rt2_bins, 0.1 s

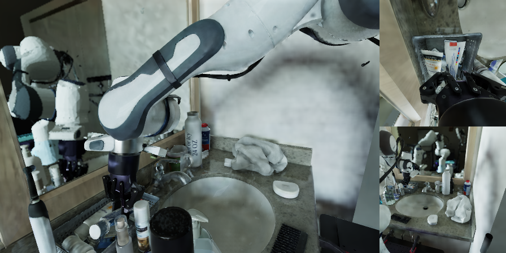R 655 219 60, 1 20 -98, -100 -2 -2, 31. Camera 274 455 397, 53 -81 -26, -84 -54 -3

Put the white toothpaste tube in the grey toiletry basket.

0 128 128 128 128 128 128 125
